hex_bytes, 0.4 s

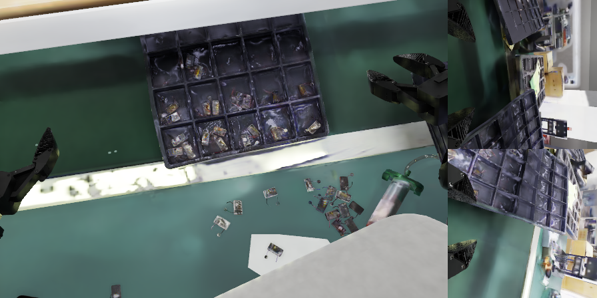R 291 642 390, -40 56 73, 87 -1 48, 56. L -347 643 279, 9 27 96, 99 1 -10, 92. Camera 861, 0 94 34, 100 0 0

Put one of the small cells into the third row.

7F75AC8FA90B7F46F7A52800800800800800800000
